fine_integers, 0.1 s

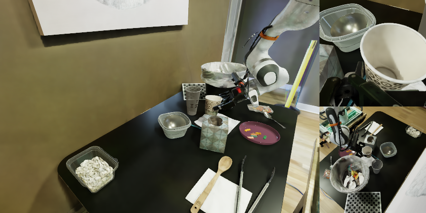R 548 -150 132, 72 46 -52, 53 -85 -2, 80. Camera 203 603 545, 63 -63 -46, -72 -70 -3
54823,-15018,13239,-24188,-6783,-13482,7969

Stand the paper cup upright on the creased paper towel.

55043,-16090,8708,-24731,-6676,-13467,7960
